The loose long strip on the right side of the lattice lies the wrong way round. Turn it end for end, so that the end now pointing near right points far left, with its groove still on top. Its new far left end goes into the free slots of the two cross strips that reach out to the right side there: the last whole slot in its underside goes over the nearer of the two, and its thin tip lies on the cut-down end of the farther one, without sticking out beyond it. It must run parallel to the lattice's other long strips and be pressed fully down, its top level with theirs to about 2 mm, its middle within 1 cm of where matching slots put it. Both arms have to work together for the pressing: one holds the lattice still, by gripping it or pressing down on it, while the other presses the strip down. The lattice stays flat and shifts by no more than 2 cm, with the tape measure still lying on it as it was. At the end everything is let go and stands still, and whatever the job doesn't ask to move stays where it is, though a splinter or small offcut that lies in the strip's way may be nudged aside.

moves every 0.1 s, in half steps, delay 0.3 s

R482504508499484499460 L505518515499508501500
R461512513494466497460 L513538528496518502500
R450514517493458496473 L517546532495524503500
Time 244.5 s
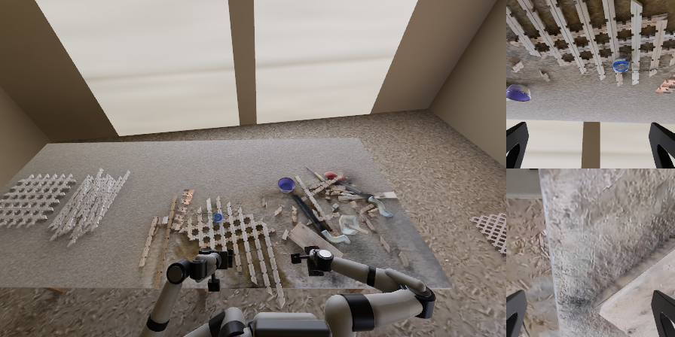C546 R563773341500600500501500600089e618687288 L457721338502583556400502500087e414717254

R450514517494458497493 L519542530495524503500
R451512515496458496500e471498544 L519544530495524503500
R453514514494458495500e468498544 L519544530496522504500
R451510518494458495500 L519542530496522504500
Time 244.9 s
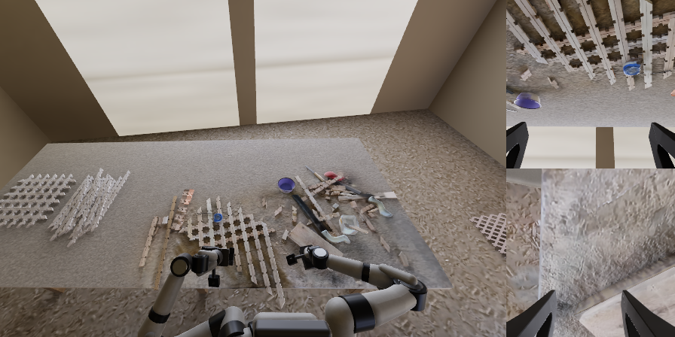C546 R558775345503600498480503598046e615688294 L459728344507584554401502510087e413716258

R452510521496458496500 L520544529495524503500
R453514517494458497500 L520546529493526505500
R453514517493458496500 L518546527493524505500
R453514517494460495500 L519544530495522503500
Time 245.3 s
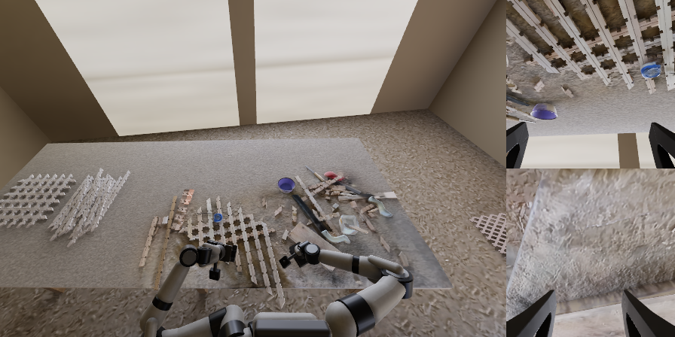C546 R549777348508600495453508588047e610689302 L461737352513585551403501524087e412712264

R452510521496460496500 L517544532495522503500
R449510521496458496500 L517546529493522505500
R452512521496458496500 L518552527492522503500
R450514517494458497500 L518552527493522502500
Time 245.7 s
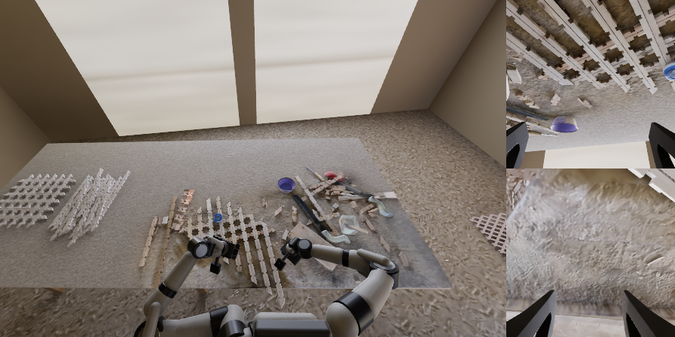C546 R542780352513599493430514570047e604692309 L464745359519587546408499539087e411707272

R450512520494460497500 L518552527492522503500e510458552
R451516518496460496500e445506537 L520552526492522503500e512454556
R450516517496460496500e440502537 L519538530496524504500
R448516516496458496500 L517534534497524503500
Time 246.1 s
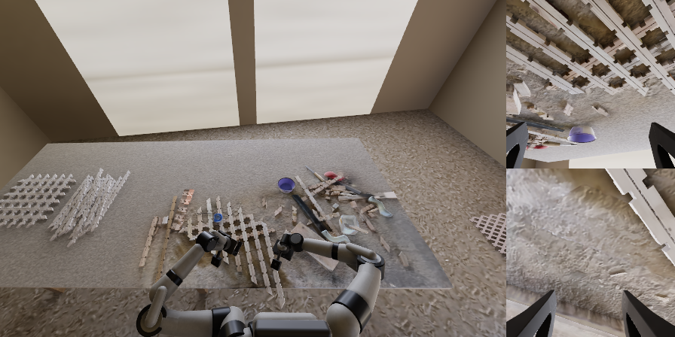C546 R533782357518598495413518547047e596695316 L466755366523589540414499551087e412701281

R447516517494458497500 L514550529493522505500
R451516515494462497500 L517556518489520503500e533460562
R457514512496468496500 L515544516492518503500e534458555
R465512506497474497500e450498517 L511526518496516504500
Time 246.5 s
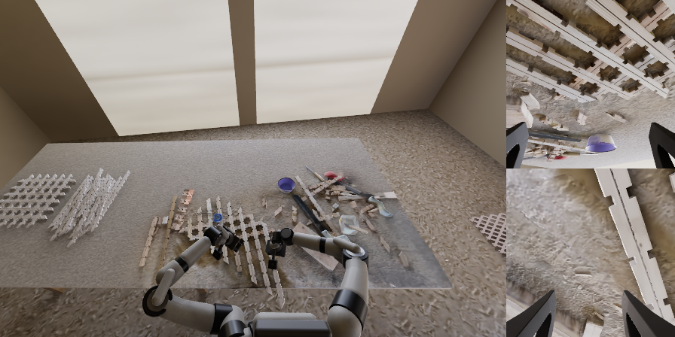C546 R525785361522597497405522520047e586697322 L469762374527590535423498564087e416694292

R476506503497484500500e464488510 L511508515500510503500
R482504502497486500500 L507516504496506502500
R479506503497486500500 L509522502494508500500e524474527
R480508501499488499500 L507522504496508502500e527468530
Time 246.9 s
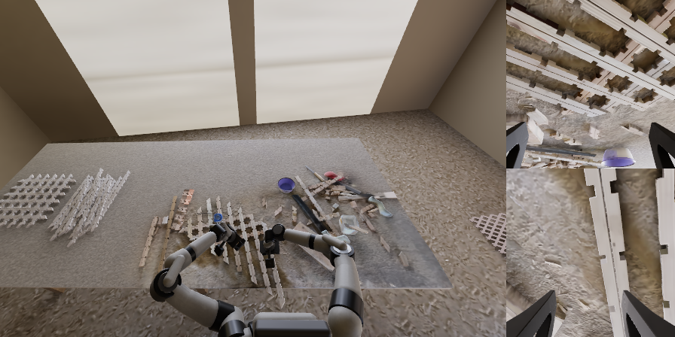C546 R519788364525597499403525500047e576699326 L471769378528591529430499572087e421688301

R479506500499488501500 L506512503497508503500
R483504501499490501500 L510504507500506500500
R485504502499492501500e475494504 L506510503497504500500
R483504501497492500500e472492504 L507514501497506500500e522482520
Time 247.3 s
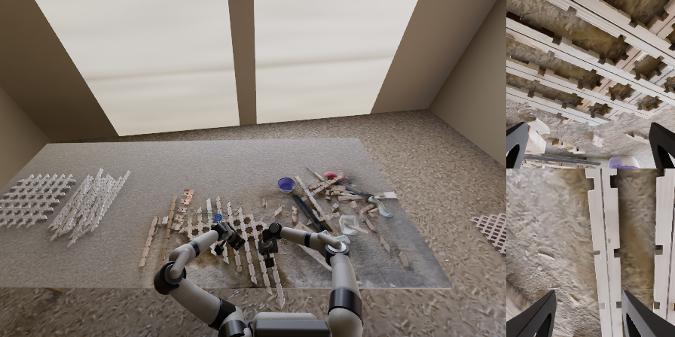C546 R517788365526596500404526492047e572699327 L471773379529592526433500574087e425685306

R484504499499490499500 L507516498497506500500e525480523
R486504498499492501500 L505510497496504502500
R490504496 L510502498
R496504496 L505502497
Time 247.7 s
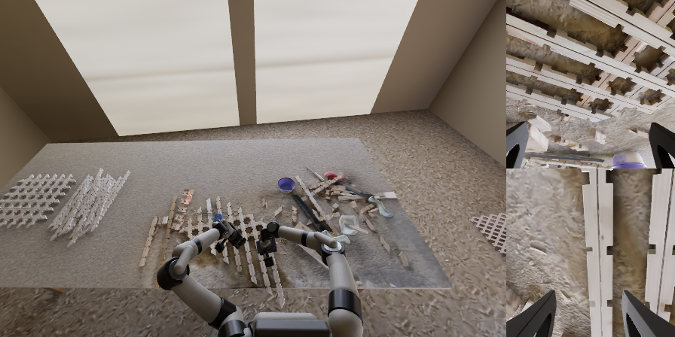C546 R515789366527596501404526487047e569698328 L472774381529592526435499576087e427683308

R496504496 L505504494
R493504496 L505504494
R493502496 L505504494
R496502496 L504502496
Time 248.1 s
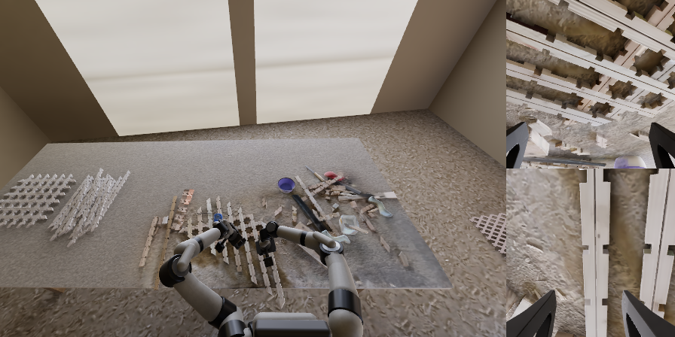C546 R514789367526596501405526485047e568698328 L472775381529592525436500577087e429682310

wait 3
R503526500500498497500
R507546501
R505540497498498496500
R508534497
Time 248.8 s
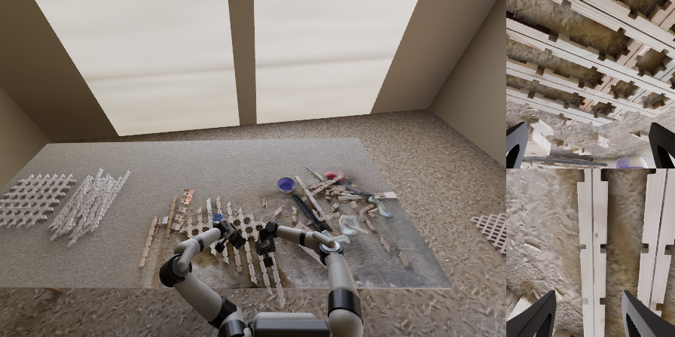C546 R514790367526596502405526485047e567699328 L472775381529593524436500577087e429681310

R504530498
R508530500
R508526497
R507520498
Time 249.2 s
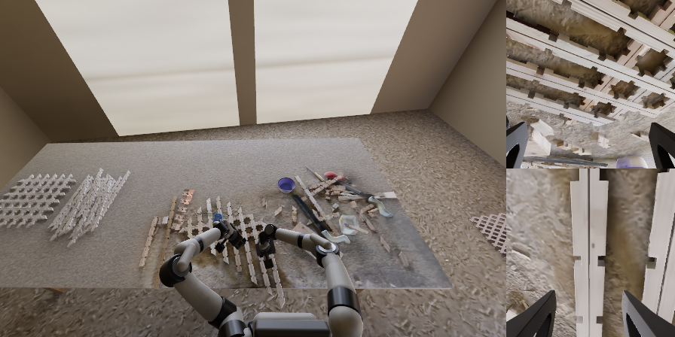C546 R514797367528596502405528483047e565703328 L472775381529593524436500577087e429681310

R505518497
R507516498
R507514498
R507514498
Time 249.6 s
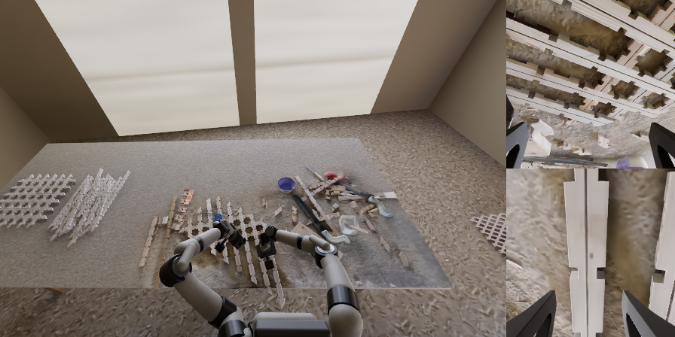C546 R515801367528596502405528483047e564706328 L472775381529593524436500577087e429681310

R507514498
R507514498
R506510500
R503506497
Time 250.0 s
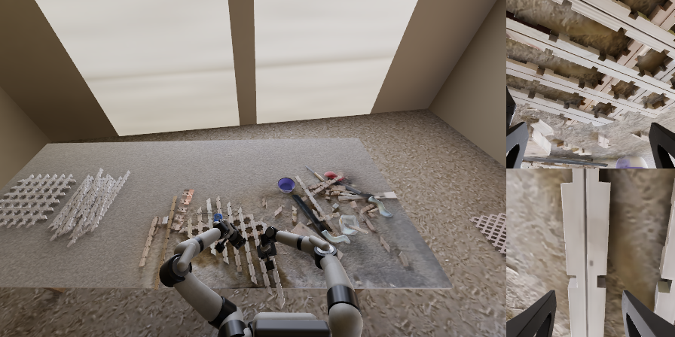C546 R516804367528596502405528483047e564707328 L472775381529593524436500577087e429681310

R503502497
hold
hold
R503502500
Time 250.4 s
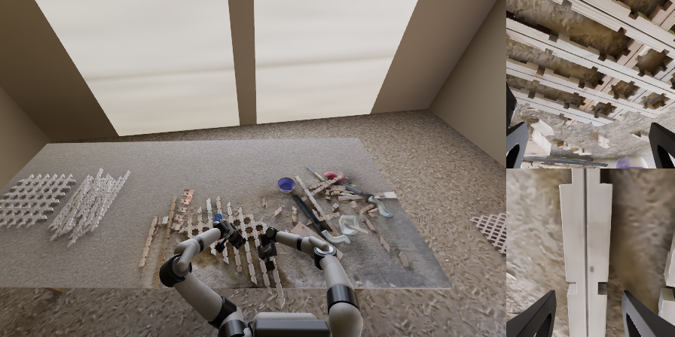C546 R517805367528596502405528483047e564708328 L472775381529593524436500577087e429681310

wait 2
R500500500501500499460
R500500500500500497460
R500500500500500500468
R499500501500500500476
R501500501500500500476
R500500500500500500476
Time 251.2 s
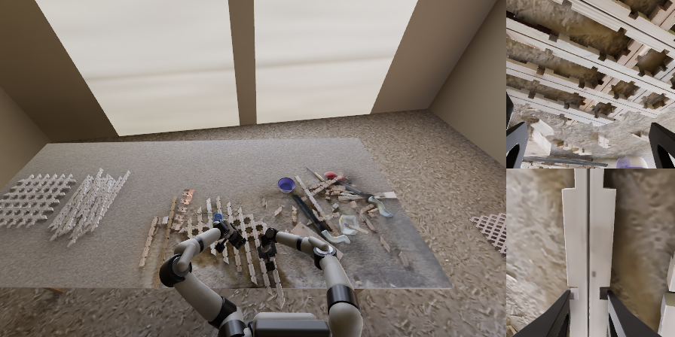C546 R517805367529596502406529483025e564708328 L472775381529593524436500577087e429681310

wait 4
R494484500
R490468499
R489456498499504510490
R493450505502508518490
R498448509503514527490
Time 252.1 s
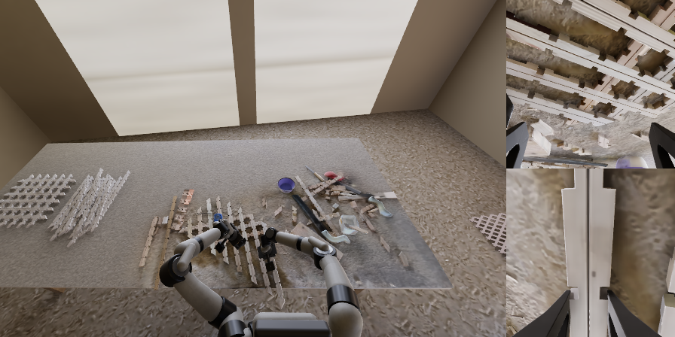C546 R517804366529596501406529483025e564707328 L472775381529593524436500577087e429681310

R506450511503516527490
R505448510502516528490
R502446507502516528490
R503464508501510517490
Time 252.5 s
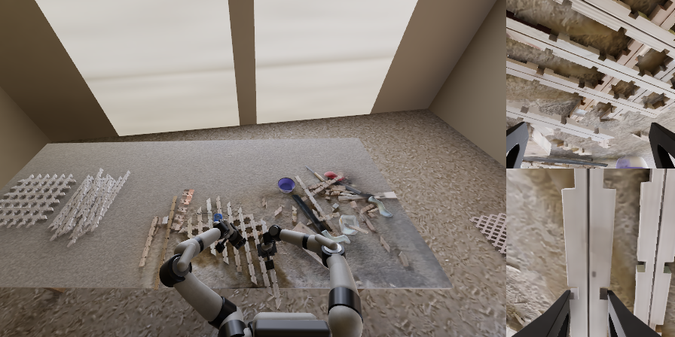C546 R514796365515599500402515488025e571702327 L472775381529593524436500577087e429681310

R503486508503504505490
R499496504
R497496503
R496496502
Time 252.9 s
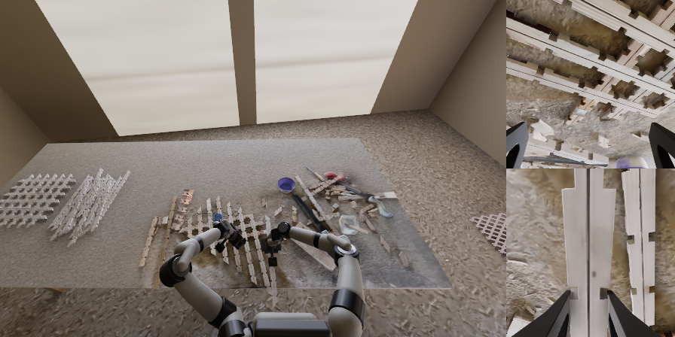C546 R515788366501600499400501496025e580697325 L472775381529593524436500577087e429681310

R496498502
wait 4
R500498500500514500490
R500498500500528500490
R503500497499546499490
R511506497497558497490
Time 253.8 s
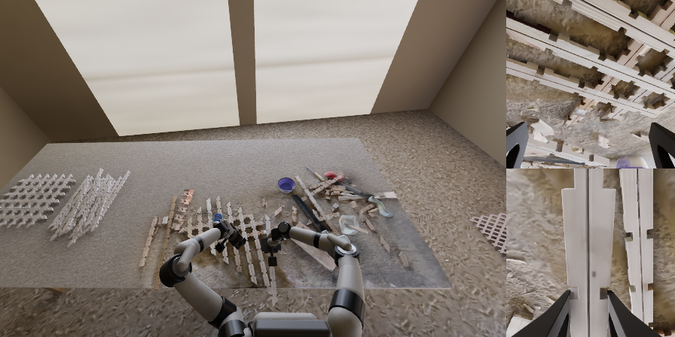C546 R514788366500600500400500498025e581697325 L472775381529593524436500577087e429681310

R511508491497568497490
R508506491497576497490
R508508488496578499490
R507508490496578499490
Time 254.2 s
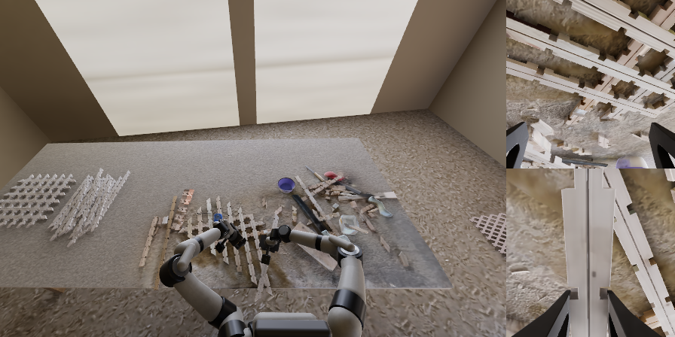C546 R513786368499600502406498534025e583697324 L472775381529593524436500577087e429681310

R505510488496578499490
R498508490496576502490
R487502491497564503490
R488500495499556501490
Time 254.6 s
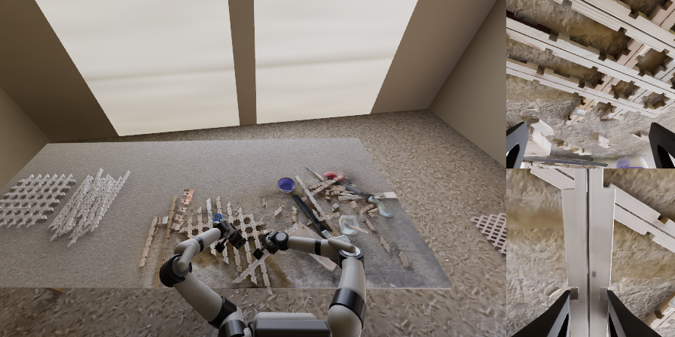C546 R516787368502600502441499581025e584700323 L472775381529593524436500577087e429681310

R516508479497544503490
R542514465499536504490
R545516471497524503490
R555520474497526500490
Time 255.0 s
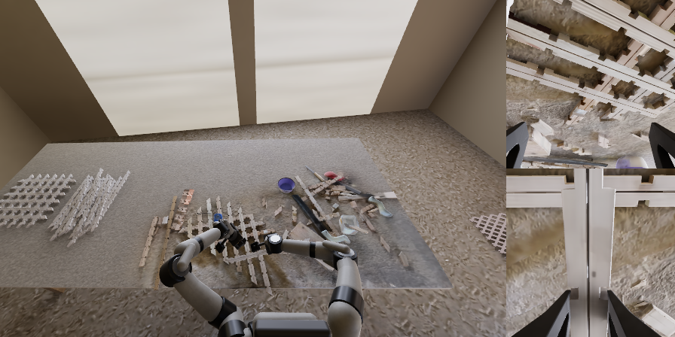C546 R516787367501600501482499598025e582706324 L472775381529593524436500577087e429681310

R556516470499530501490
R538514472497522503490
R549520472496524502490
R558516471500530503490
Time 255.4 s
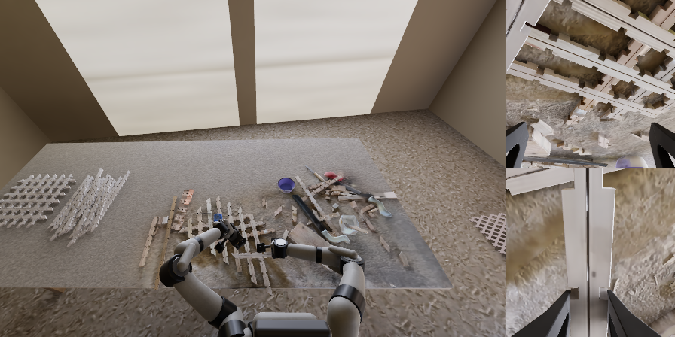C546 R524789361500600502502498600025e589711320 L472775381529593524436500577087e429681310

R547514472499524501490
R549522466496524502490
R555518466497530503490
R542516471497522503490
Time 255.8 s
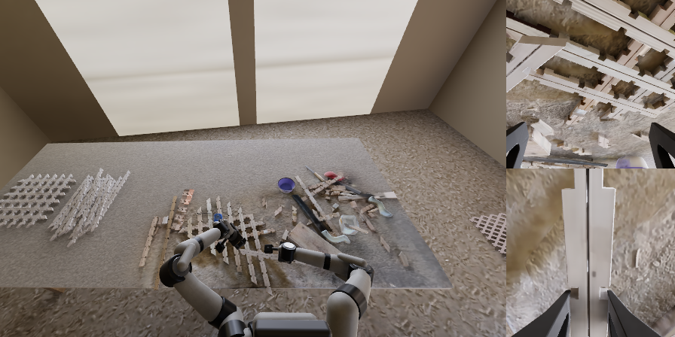C546 R534791356499600503520497598025e596717314 L472775381529593524436500577087e429681310

R551524465494524500490
R555518463497530503490
R544514472499522501490
R549524466496522499490
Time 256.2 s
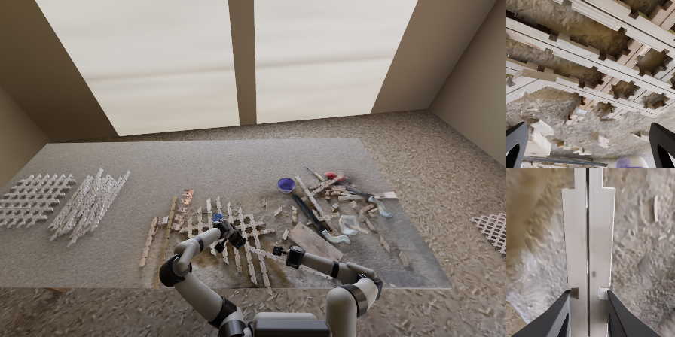C546 R543794351498600503537498593025e603723306 L472775381529593524436500577087e429681310

R542520468497526503490
R541516472497524503490
R527530476494514500490
R509534484
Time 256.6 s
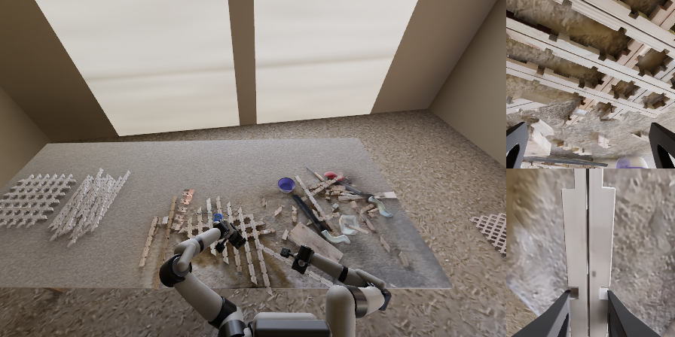C546 R552796347497600504552498585025e608727298 L472775381529593524436500577087e429681310

R507532493e506484503
R505528491e506478505
R508520497
R504514504
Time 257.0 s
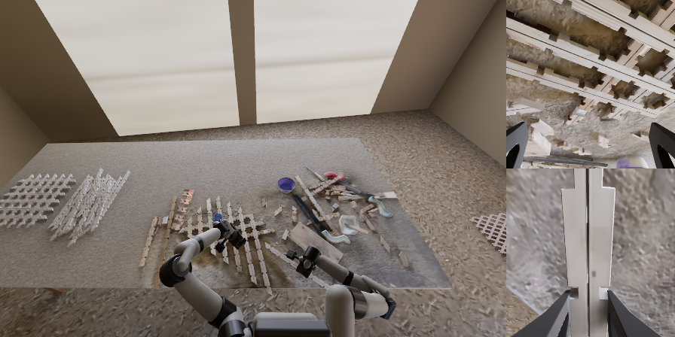C546 R556800343496600503560500580025e611729293 L472775381529593524436500577087e429681310

R500516497
R497518495
R498518496e499486507
R497518495e500484508
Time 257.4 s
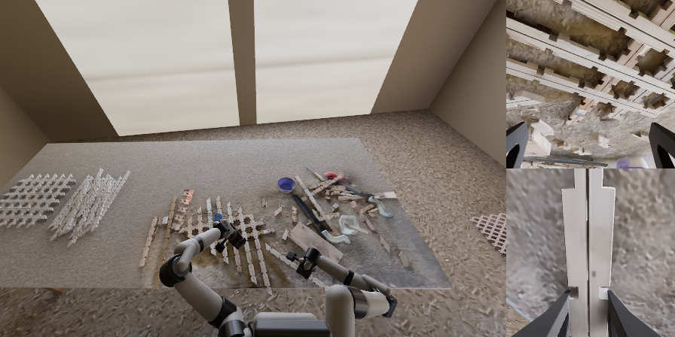C546 R558804343497600503560499580025e611727294 L472775381529593524436500577087e429681310

R500510500
R501504501
R497504497
R497504497
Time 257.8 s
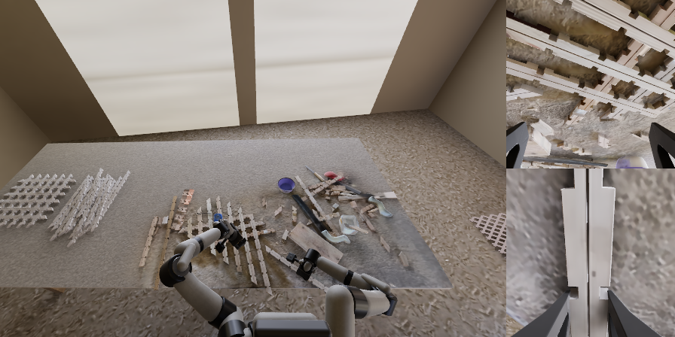C546 R558806342497600502560500580025e611726295 L472775381529593524436500577087e429681310

R497504497
R497504497
R498504496
R497502497
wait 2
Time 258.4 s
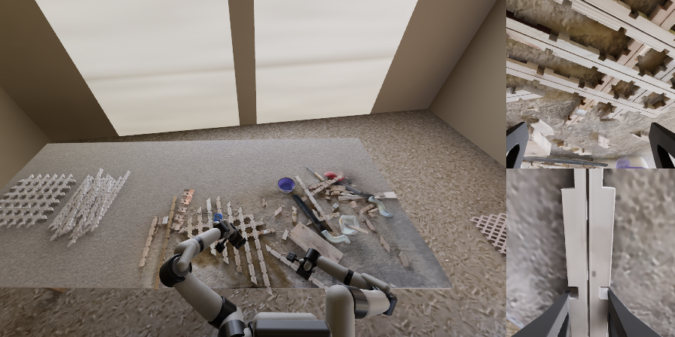C546 R558806343497600502560500580025e611725295 L472775381529593524436500577087e429681310

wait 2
R501502499500502500524
R501504499500502500524
R501486501500500500521
R500470503501500499505
R502458504500486494500
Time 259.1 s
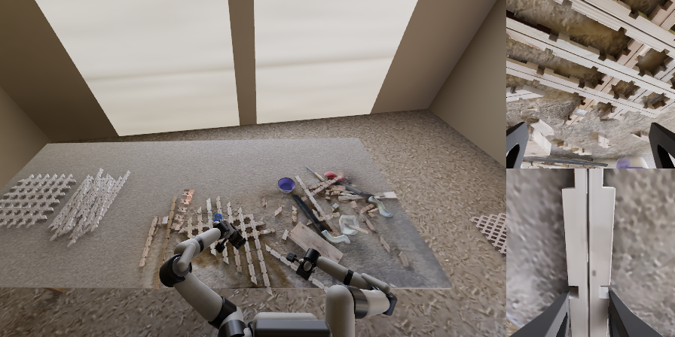C546 R558807343497600502560500580035e611725295 L472775381529593524436500577087e429681310

R506454505497472492500e501416538
R509468505498444493500e497370543
R513480522505424497500
R515482522505410497500
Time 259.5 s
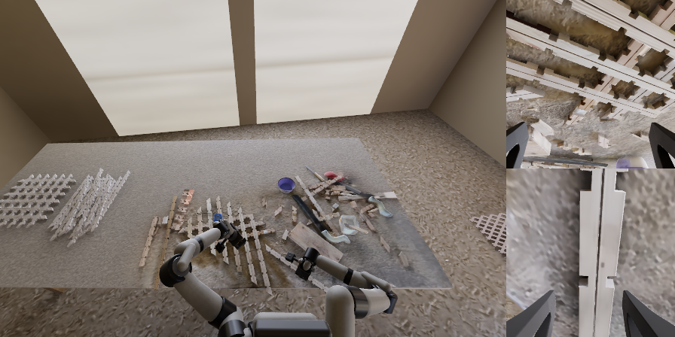C546 R556802341498600499554502584047e611721297 L472775381529593524436500577087e429681310

R510484522506402500500
R507486517504398498500
R508488512504398498500
R508492510501396499500
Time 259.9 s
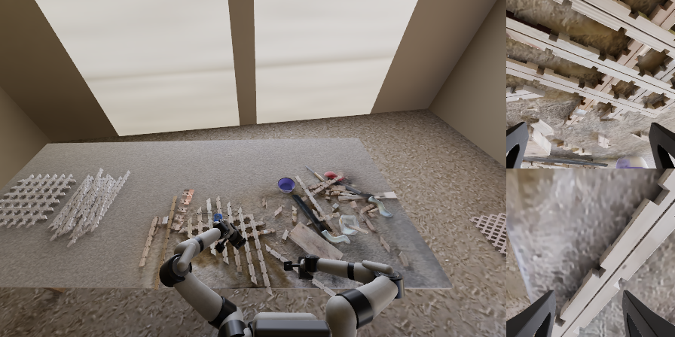C546 R557801341499600499499501600047e610698302 L472775381529593524436500577087e429681310

R508494510501396499500
R507496507503398497500
R500496503501398499500
R497498503500396500500
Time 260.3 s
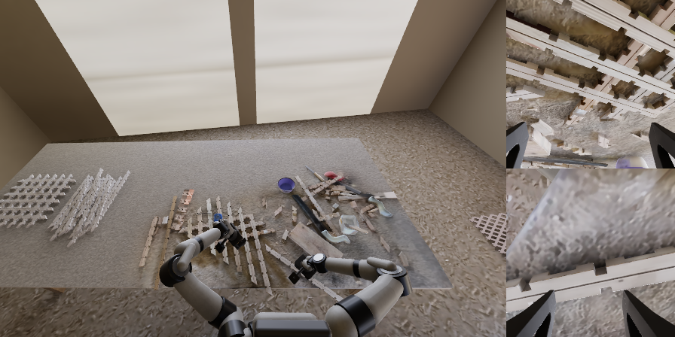C546 R558799342499600499430500571047e608687302 L472775381529593524436500577087e429681310

R497498506501396501500
R496498504501398501500e474502525
R496498502500402500500
R493496507501410501500
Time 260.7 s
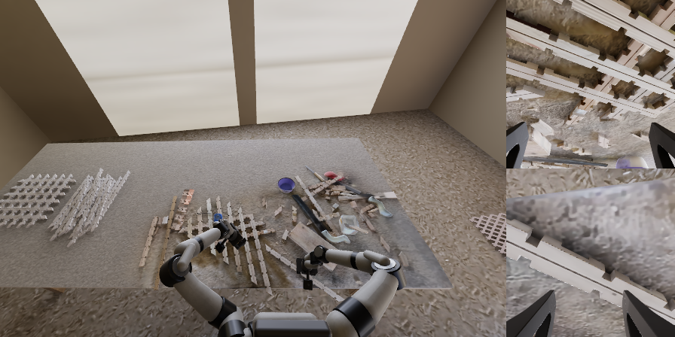C546 R559799343500600500400500503047e603684306 L472775381529593524436500577087e429681310

R492498506501418501500
R499498501504440504500
R500502494506460508500
R497500497506480508500
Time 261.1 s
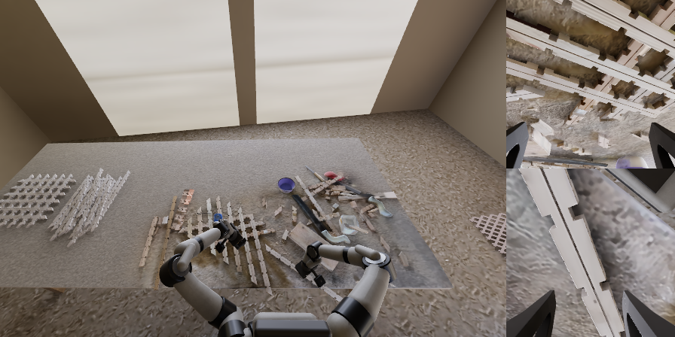C546 R558799343499600500422500438047e599684310 L472775381529593524436500577087e429681310

R499498499503494503500
R496496502
R494498500
R496498499
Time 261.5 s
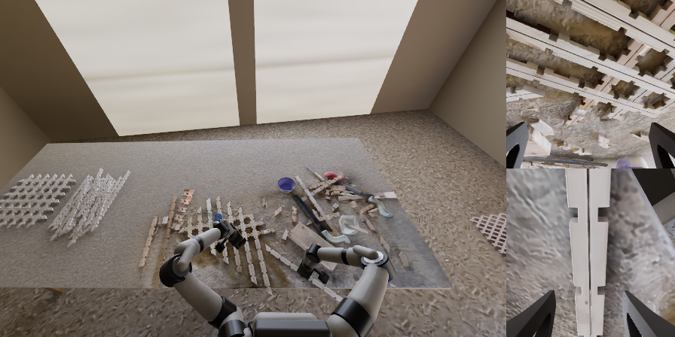C546 R559800343496600503439500420047e598683311 L472775381529593524436500577087e429681310

R496498499
hold
hold
hold
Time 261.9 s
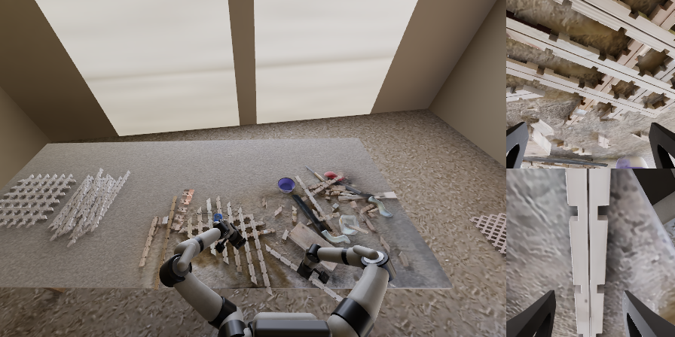C546 R558799343496600503440500420047e598683310 L472775381529593524436500577087e429681310

R499512501
R499522501
R501524501
R501518501
R501514501
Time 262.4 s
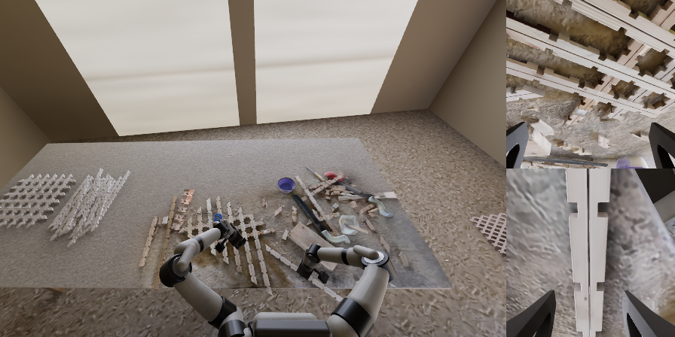C546 R558800343496600504440500420047e598683310 L472775381529593524436500577087e429681310

R501514501
R501516501
R501514501
R501514501
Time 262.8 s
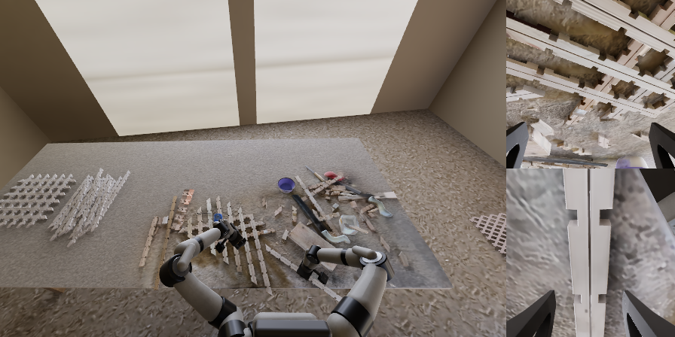C546 R558803343496600504440500420047e597686311 L472775381529593524436500577087e429681310

R501514501
R501512501
R501508501
R501506501
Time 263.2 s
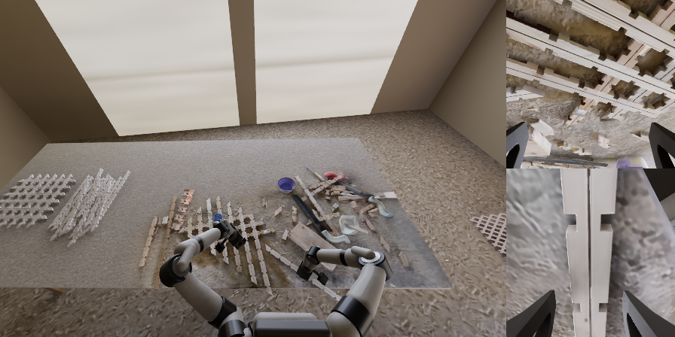C546 R558805343496600504440500420047e597687312 L472775381529593524436500577087e429681310

R503504503
R503504503
hold
hold
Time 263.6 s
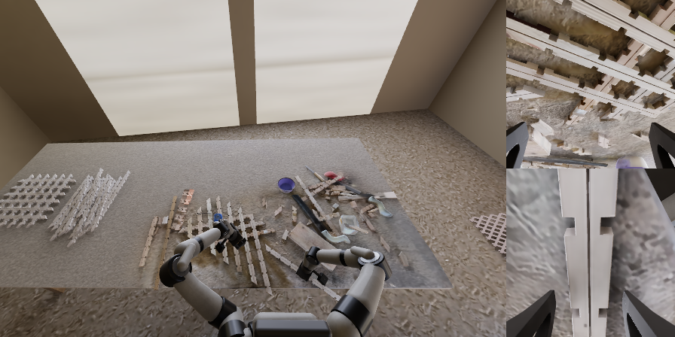C546 R558806343496600504440500420047e597688312 L472775381529593524436500577087e429681310

hold
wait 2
R499504499500500500460
R497508497500500500460
R497506497500500500467
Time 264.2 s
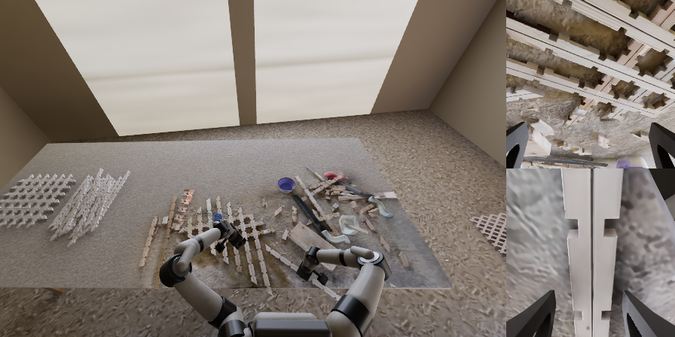C546 R559806344496600504440500420047e597688312 L472775381529593524436500577087e429681310

R497504497500500500476
R497504497500500500476
R497504497499500501476
R497504497
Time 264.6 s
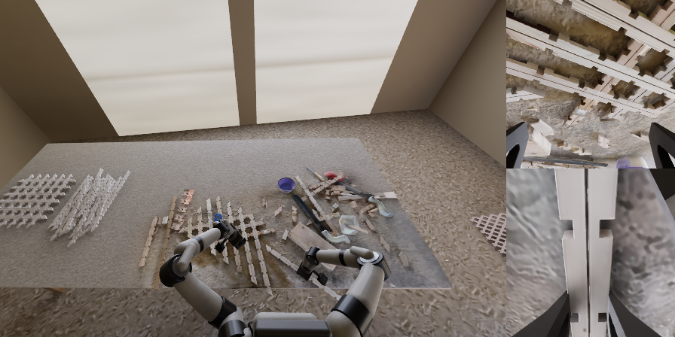C546 R558807344496600504440501420025e597688312 L472775381529593524436500577087e429681310

R497504497
R497504497
R497504497
R497504497
R497504497
R497504497
R497504497
R497484497
R496464499
R487444499500506500490
R485432505500512500490
R490456508500508500490
R496480510
R501494501
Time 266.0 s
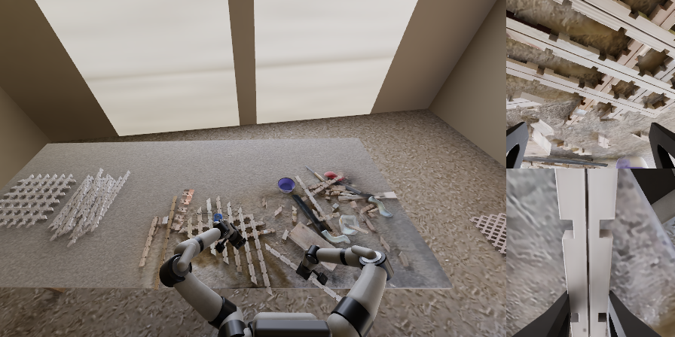C546 R557801342496600503438499422025e597685311 L472775381529593524436500577087e429681310

R500496497
R500496497
hold
hold
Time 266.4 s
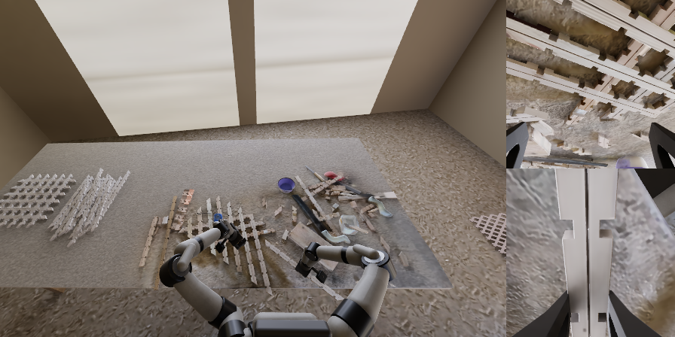C546 R556797344496600504436500423025e597682310 L472775381529593524436500577087e429681310

hold
R497498500
hold
hold
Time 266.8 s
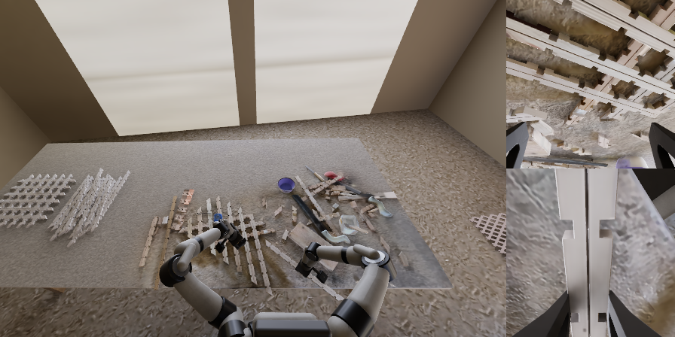C546 R556797344496600504436500423025e597682310 L472775381529593524436500577087e429681310

hold
R469498510497514503490 L494516497495500506460
R442498523495528506490 L488532495491500510460
R455502524497520503490 L491526495492500509460
R459506519496520502490 L491528492491500510460
R449506521495528503490 L486532495489500512463
R462502525499520501490 L490526493492500509478
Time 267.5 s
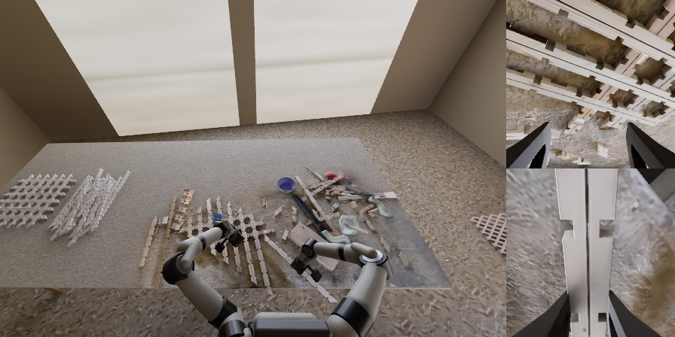C546 R549795347493600502428496431025e596683312 L471778381526594521437500577046e431682312

R453502520497520503490 L487530491491500510500
R448504525495530503490 L484534494488500513500
R460504523497520503490 L490528493491500510500
R450502522499520504490 L490530491492500509500
